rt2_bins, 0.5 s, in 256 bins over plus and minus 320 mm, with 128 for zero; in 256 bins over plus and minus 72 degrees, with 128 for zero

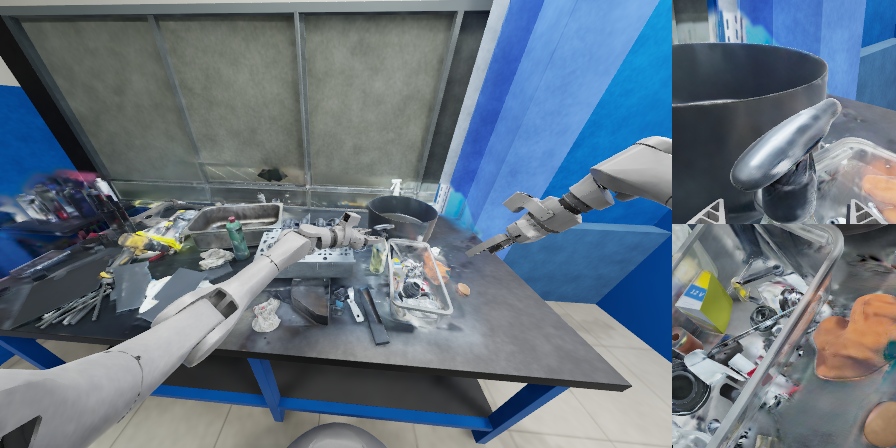R 559 -478 266, 34 31 -89, 37 -91 -18, 119. L 726 -149 217, 54 -78 -32, -82 -57 1, 63. Base. Camera 51 26 665, 86 -1 -50, 0 -100 2

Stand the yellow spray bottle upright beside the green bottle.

0 128 128 128 128 128 128 2 134 120 125 128 128 128 124 128 128 128
